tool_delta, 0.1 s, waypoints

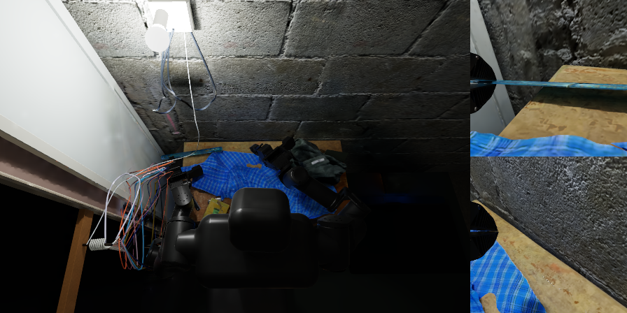R 82 1163 515, -48 68 55, 44 73 -52, 0. L -350 1283 506, -37 49 79, 10 87 -49, 3. Camera 1306, -1 93 37, 100 1 0

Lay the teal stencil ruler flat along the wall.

R501500500 L503493499501500500497
